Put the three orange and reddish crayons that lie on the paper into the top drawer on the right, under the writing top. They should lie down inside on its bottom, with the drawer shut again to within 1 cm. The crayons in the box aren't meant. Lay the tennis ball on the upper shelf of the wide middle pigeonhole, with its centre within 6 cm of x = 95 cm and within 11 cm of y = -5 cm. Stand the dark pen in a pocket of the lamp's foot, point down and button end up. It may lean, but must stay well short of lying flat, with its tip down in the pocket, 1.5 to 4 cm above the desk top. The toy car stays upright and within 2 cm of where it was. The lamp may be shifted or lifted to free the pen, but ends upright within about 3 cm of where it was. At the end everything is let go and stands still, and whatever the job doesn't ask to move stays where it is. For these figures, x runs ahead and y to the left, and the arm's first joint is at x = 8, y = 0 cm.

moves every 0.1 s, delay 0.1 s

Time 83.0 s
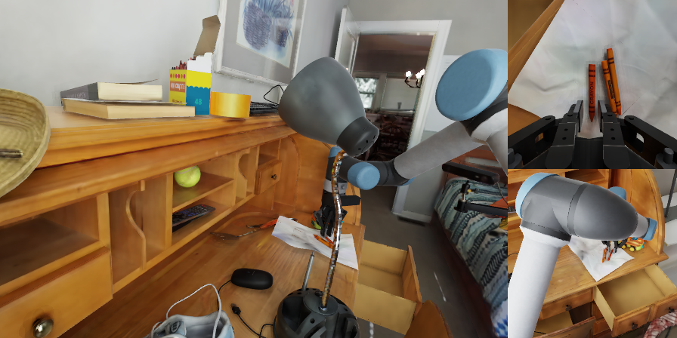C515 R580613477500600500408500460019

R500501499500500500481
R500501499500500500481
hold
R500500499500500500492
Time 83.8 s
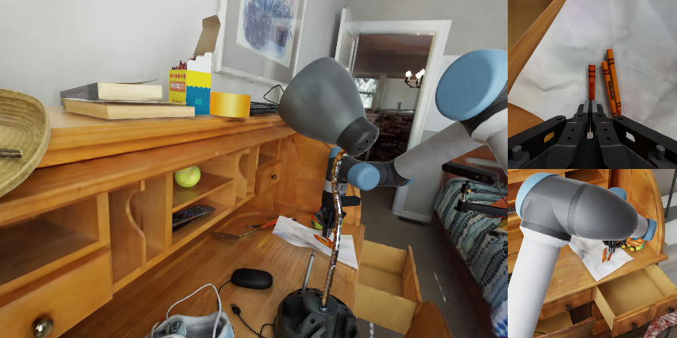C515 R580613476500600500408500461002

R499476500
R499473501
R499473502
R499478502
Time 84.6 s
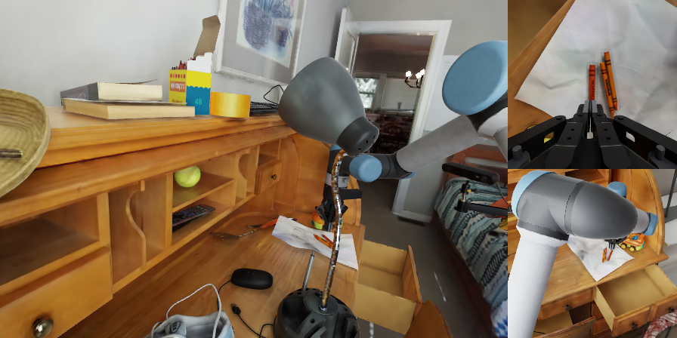C515 R580607476500600499408500461002

R499493503
R499494502
R499495502
R499497501
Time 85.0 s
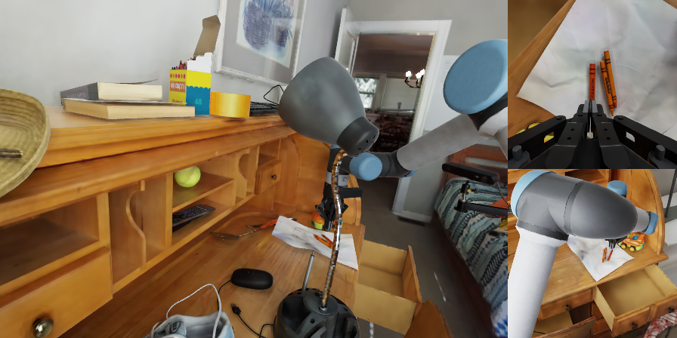C515 R580606476500600500408500461002

hold
hold
hold
hold
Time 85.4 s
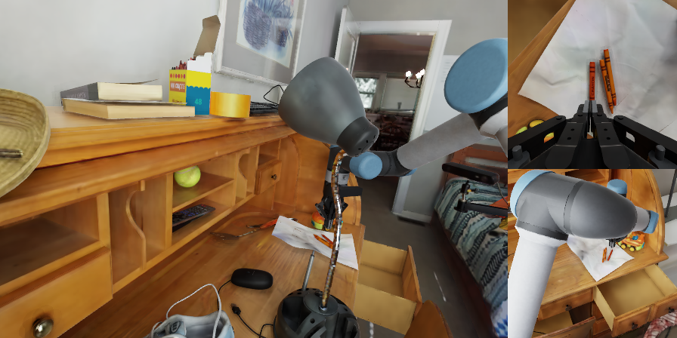C515 R580605477500600500408500461002

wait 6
R501501500500500500518
R501501500500500500518
R501501500500500500518
R500501500500500500518
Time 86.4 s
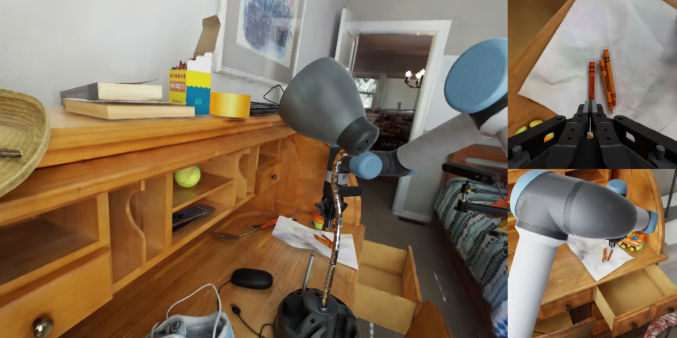C515 R580605477500600500408500461011

R500501500500500500508
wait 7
R500503499
R500506499
R500512499
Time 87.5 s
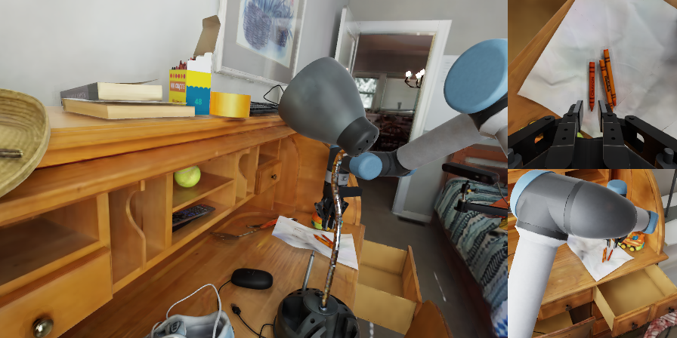C515 R580606476500600500408500461020

R500518498
R500521499
R500522499
R500518499
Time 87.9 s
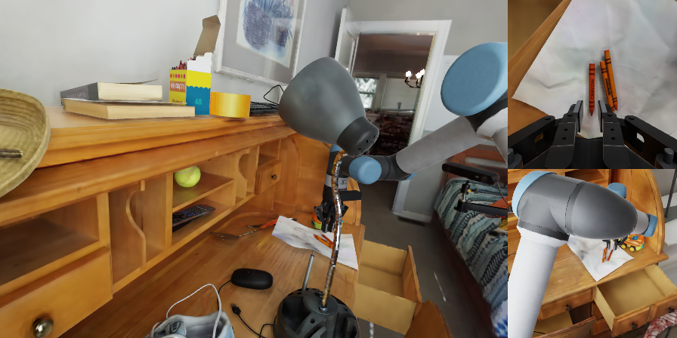C515 R580610476500600500408500461020

R500515499
R500510500
R500506500
R500503500
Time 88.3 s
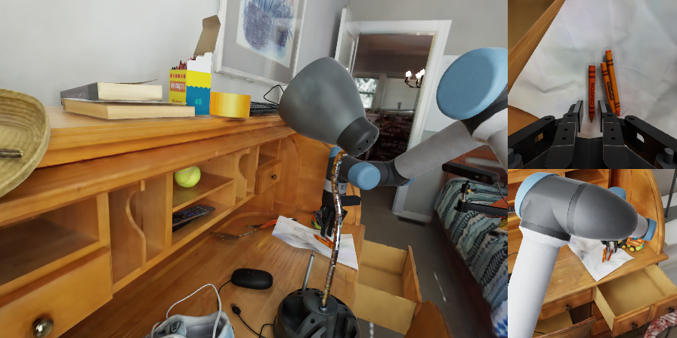C515 R580613476500600500408500461020

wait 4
R500501500
R500502500
R500503500
R500503500
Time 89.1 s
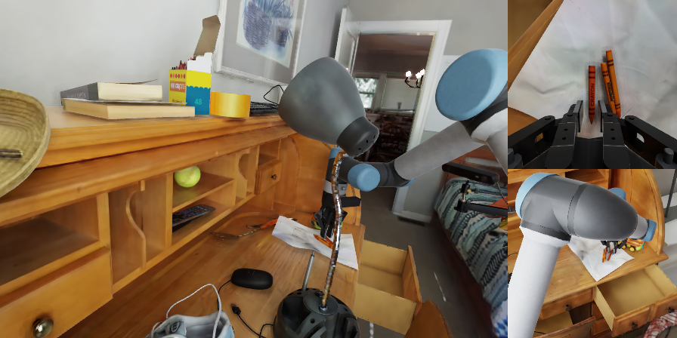C515 R580614476500600500408500461020

R500504500
R500504500
R500504500
R500504500
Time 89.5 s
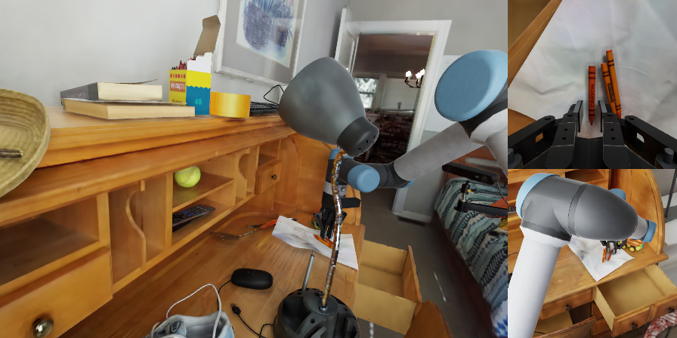C515 R580615476500600500408500461020

R500504500
R500504500
R500500500
hold
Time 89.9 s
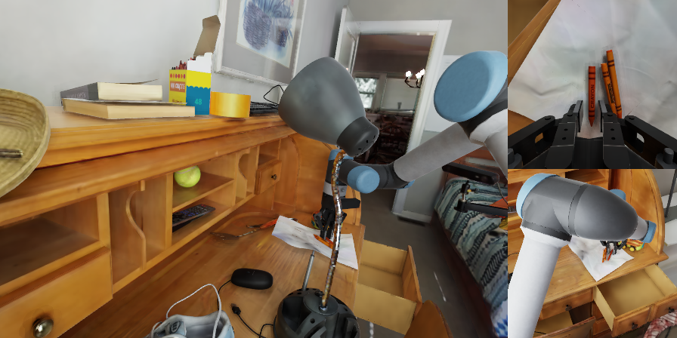C515 R580615476500600500408500461020

R500499499
R500498499
R500497499
R500496499
R500495500
R500495500
R500494501
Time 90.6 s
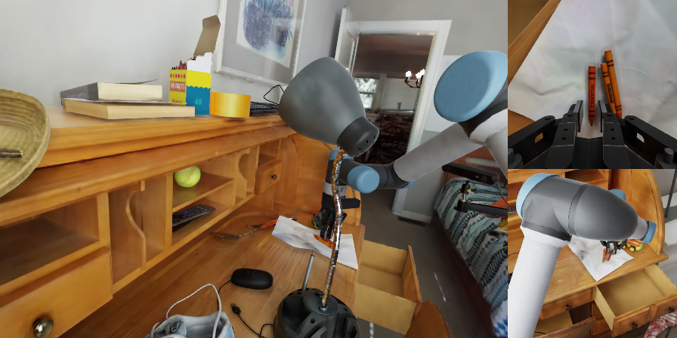C515 R580615476500600500408500461020

R499493501
R499493502
R499493502
R499493502
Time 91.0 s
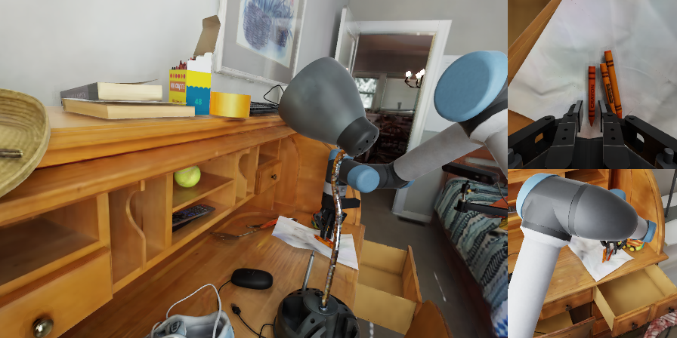C515 R580615476500600499408500461020

R499494502
R499494502
R499494502
R500495502
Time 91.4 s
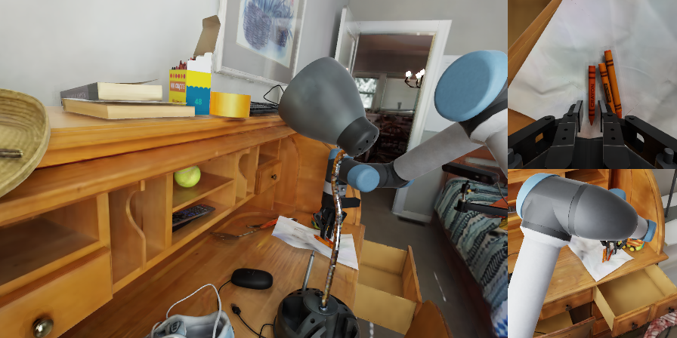C515 R580614476500600500408500461020

R500497501
hold
hold
hold
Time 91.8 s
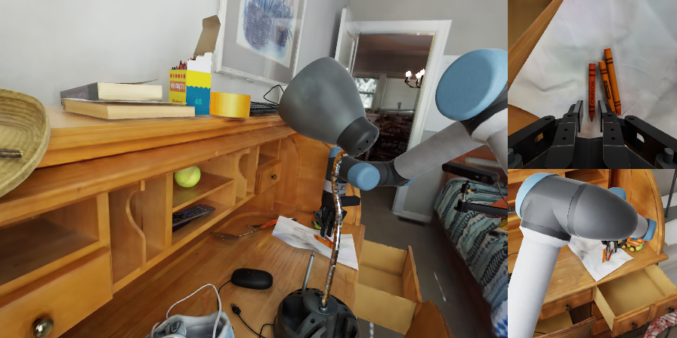C515 R580613476500600500408500461020

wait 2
R500503500
R500504500
R500506500
R500507499
R500507499
R500507499
R500506499
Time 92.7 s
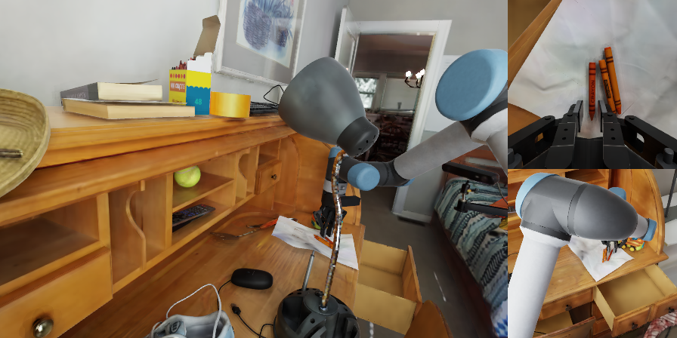C515 R580613477500600501408500461020

R500506498
R500505498
R500504499
R500502499
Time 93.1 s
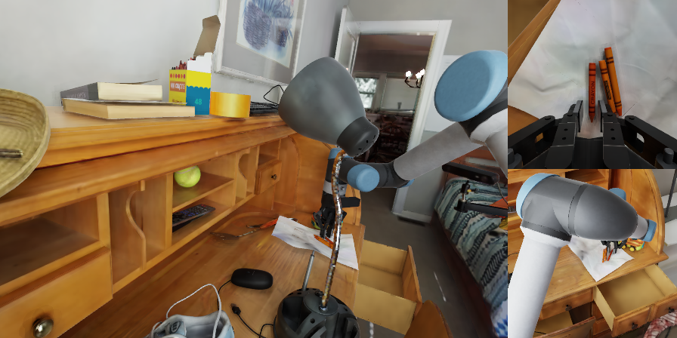C515 R580615477500600500408500461020

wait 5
R500498500
R500498500
R500498500
R500498500
R500498500
R500498500
R500498501
R500498501
hold
hold
hold
hold
R500500501500500500481
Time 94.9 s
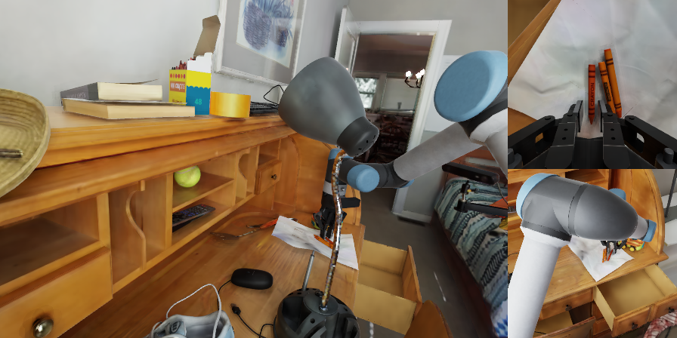C515 R580615476500600500408500461020

R500500501500500500481
R500500500500500500481
hold
R500500500500500500491
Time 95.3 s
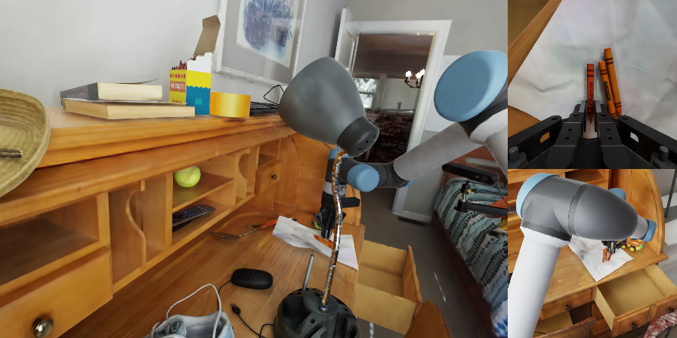C515 R580614476500600500408500461009

R500500500500500500492
R500500500500500500492
hold
R500497500
R500493500
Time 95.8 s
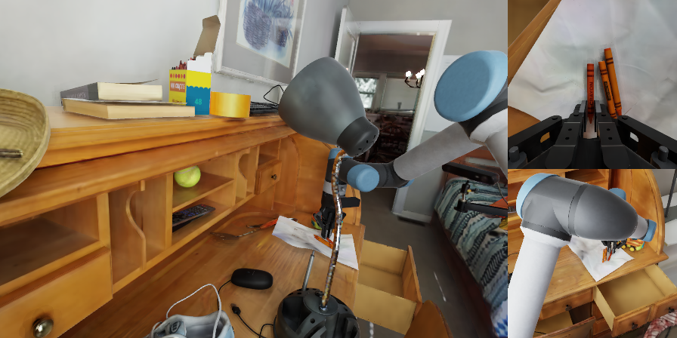C515 R580614476500600500408500461009

R500485500
R500477500
R500475500
R500476500
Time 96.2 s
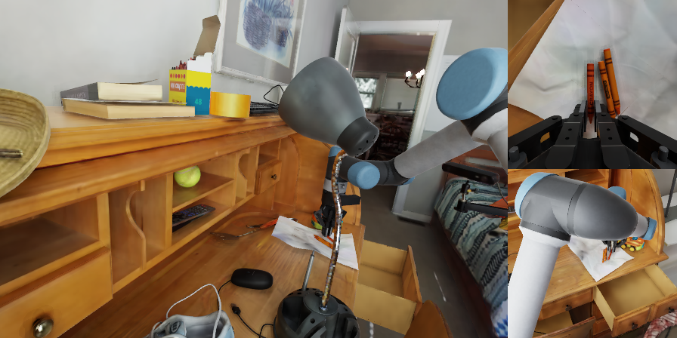C515 R580611476500600500408500461009

R500483500
R500489500
R500493500
R500496500
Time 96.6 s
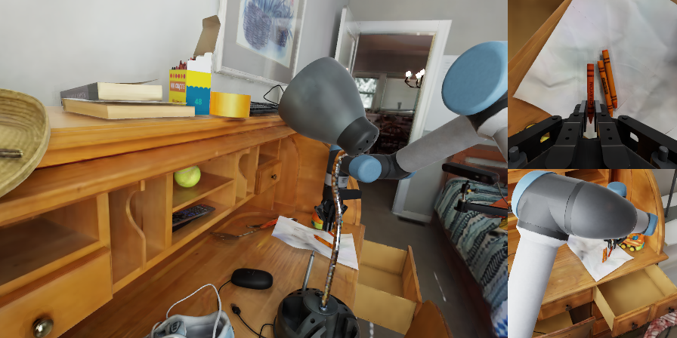C515 R580607476500600500408500461009

R500497501
hold
hold
hold
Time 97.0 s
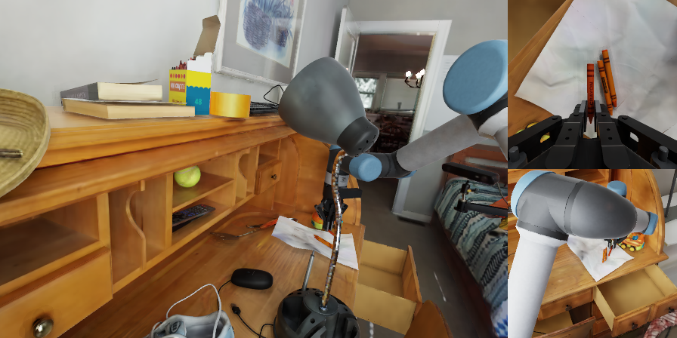C515 R580606476500600500408500461009

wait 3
R508501495500498500492
R516502490500496500492
R536502477501492500492
R554502467501488500492
R570503456501484500492
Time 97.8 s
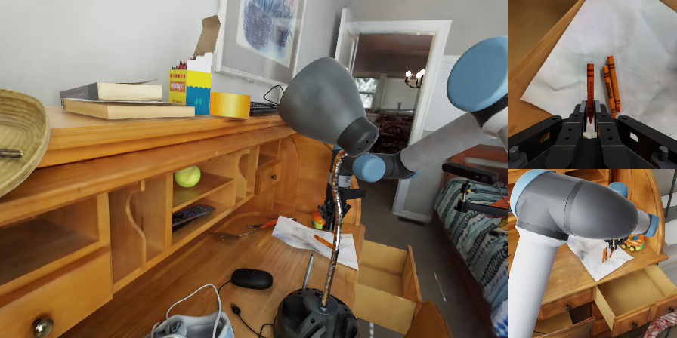C515 R585606473500600500410500457009

R581504449501481500492
R586510445500479500492
R588515443500478500492
R580531447500479500492
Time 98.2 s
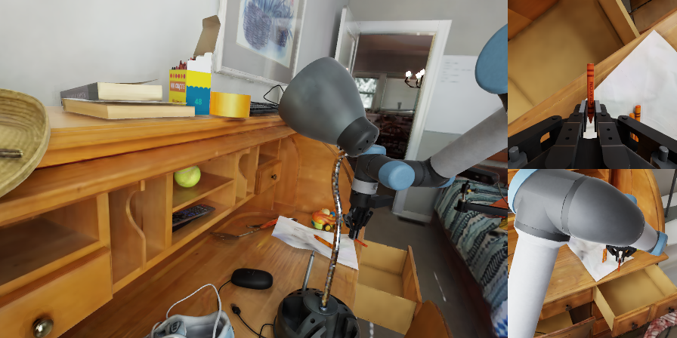C515 R605608462500600501418500443009

R571545451499480500492
R552563463499484500492
R537577473499488500492
R522587482499492500492
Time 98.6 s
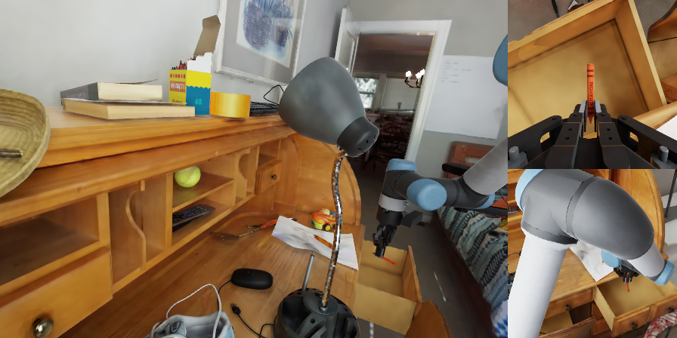C515 R621619452500600501428500431009

R512593488499495500492
R506589492
R503583494
R501566495
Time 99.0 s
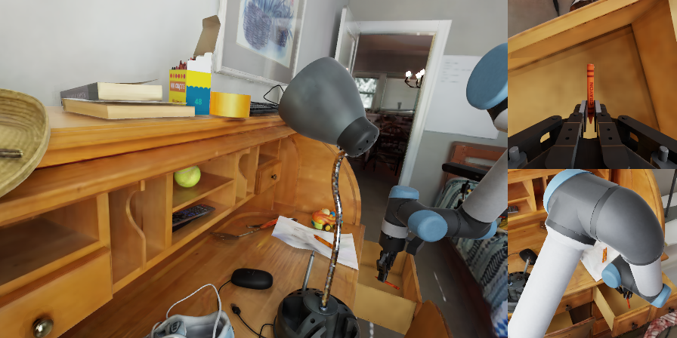C515 R624640450500600500431500428009

R501550496
R501533497
R501521498
R501512498
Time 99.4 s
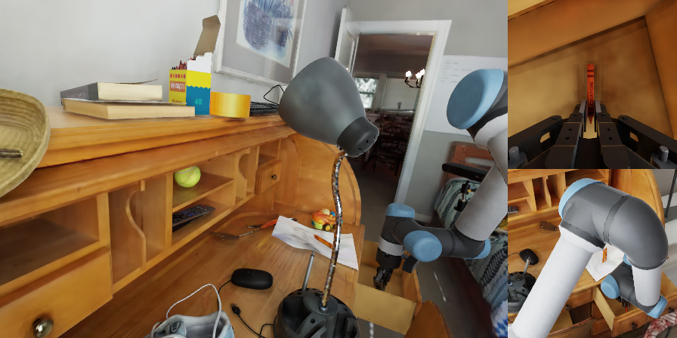C515 R624650450500600500431500427009

R500508498
R500505498
R500504498
R500503498
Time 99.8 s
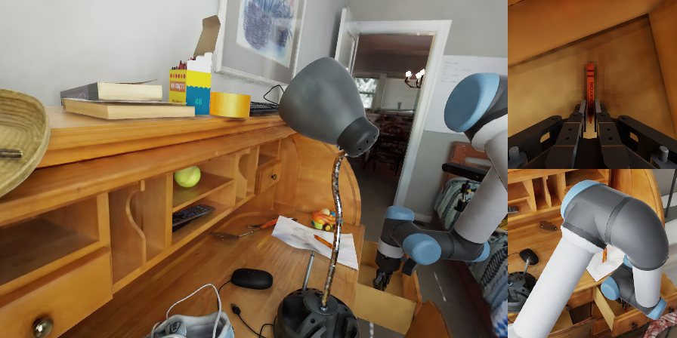C515 R624651449500600500431500427009

R500502498
hold
hold
hold
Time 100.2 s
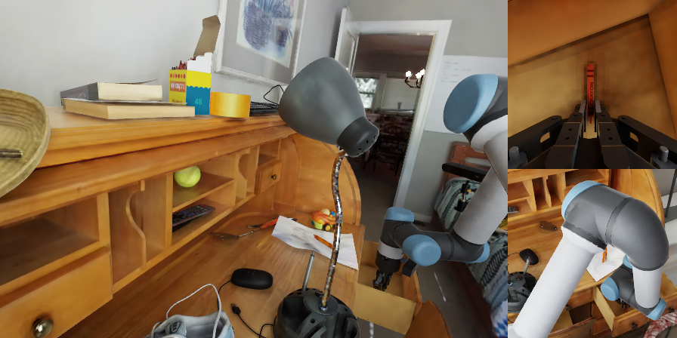C515 R624652449500600500431500427009

hold
R500500500500500500514
R500500500500500500514
R500500500500500500514
R500500500500500500514
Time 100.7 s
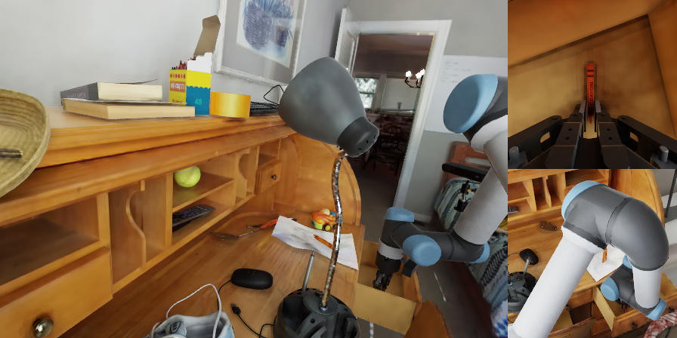C515 R624652449500600500431500427014

R500500500500500500508
hold
hold
hold
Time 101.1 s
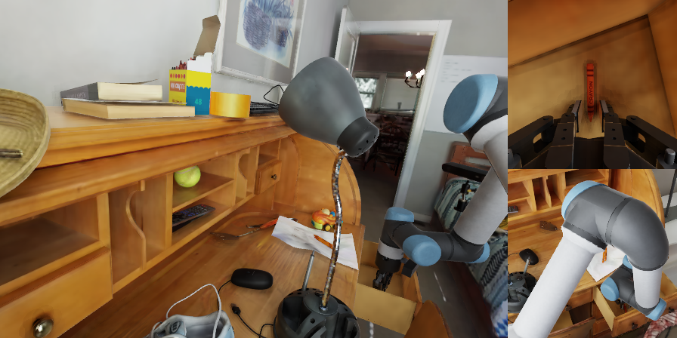C515 R624652449500600500431500427022

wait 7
R500499500
R500490500
R500480500
R500456500
R500434501
R498415502500501500506
R495402502500501500506
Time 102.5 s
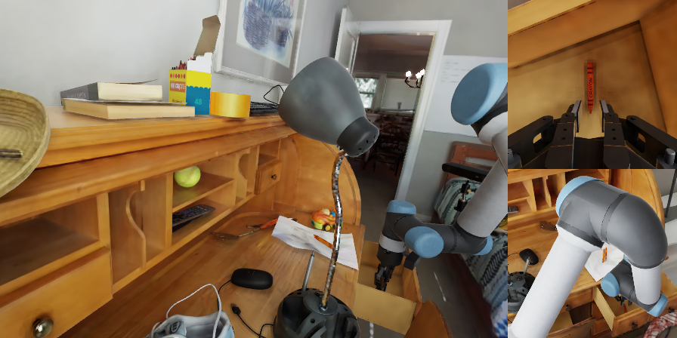C515 R624641449500600499431499428022

R482400507500503500506
R470402510500504501506
R449419519500506501500
R433435526500508501500
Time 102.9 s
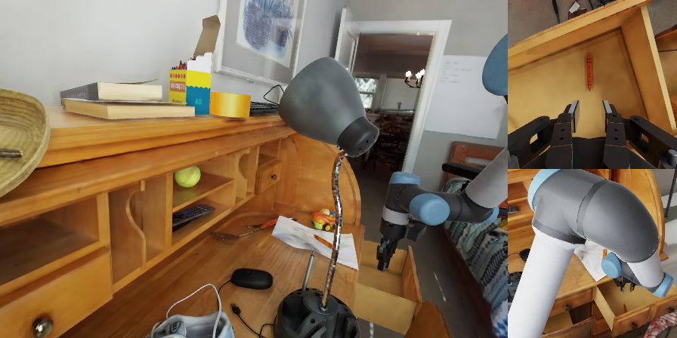C515 R619619451499600499429499429028

R417455533500509500500
R407470538501510500500
R403481540501510499500
R402489540501509499500
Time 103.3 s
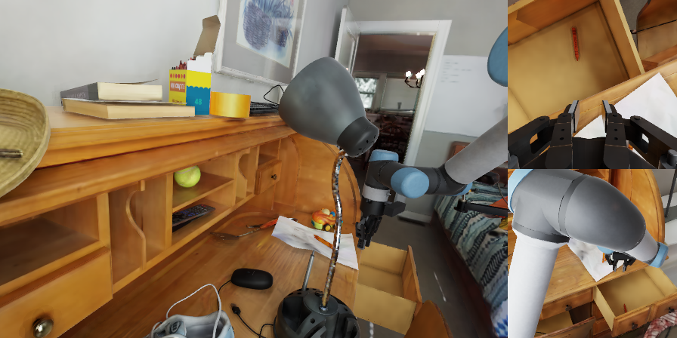C515 R600608459499600499424499435028

R416494534501508499500
R431497527500506499500
R453499518500504499500
R471499510
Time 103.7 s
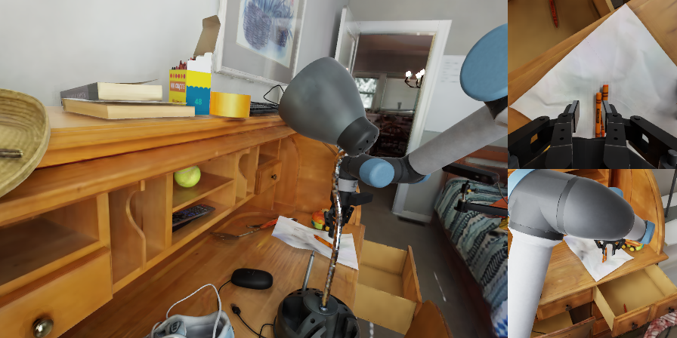C515 R580607467500600500420500440028

R484500505
R492500502
R496500501
R498500501
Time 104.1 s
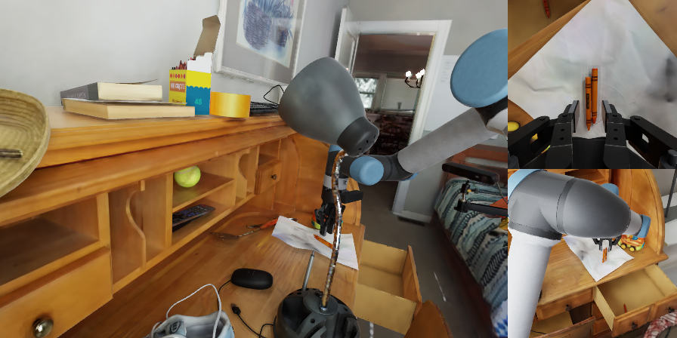C515 R577607468500600500419500441028

hold
hold
hold
hold
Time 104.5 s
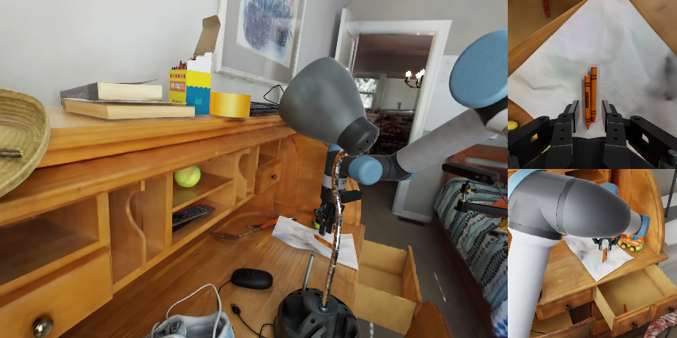C515 R576607468500600500419500441028

hold
R500503499
R500507500
R500513500
R500518500
R500520500
R500521499
R500518499
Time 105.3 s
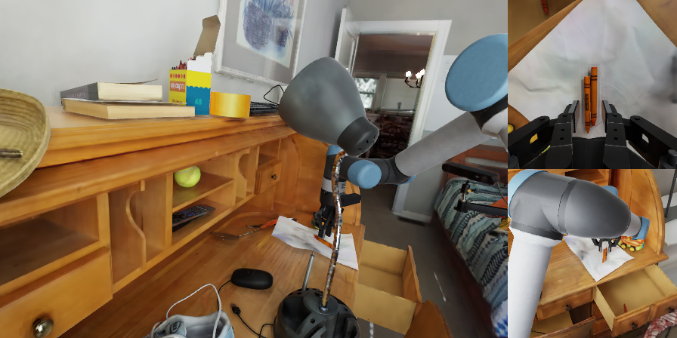C515 R576611469500600500419500441028

R500514499
R500510499
R500506499
R500504499
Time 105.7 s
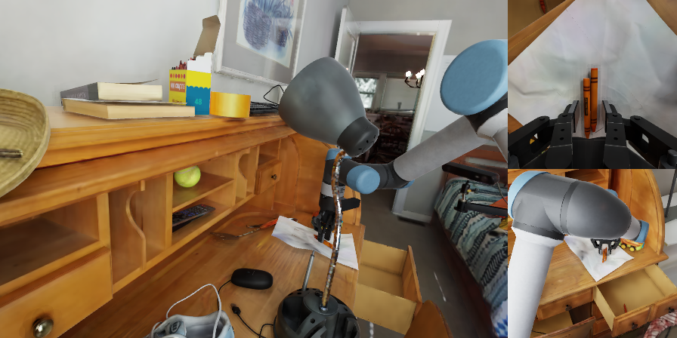C515 R576614469500600500419500441028

R500502499
hold
hold
hold
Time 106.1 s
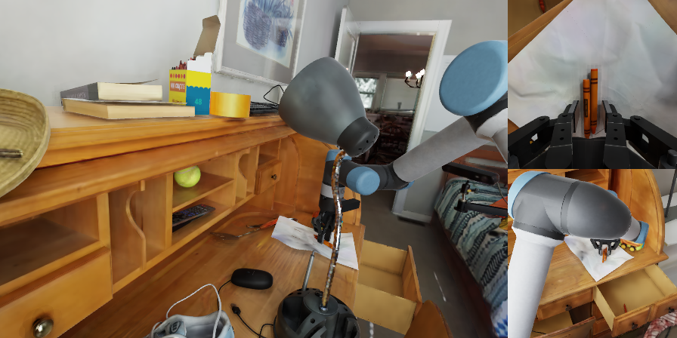C515 R576615468500600500419500441028

hold
hold
hold
hold
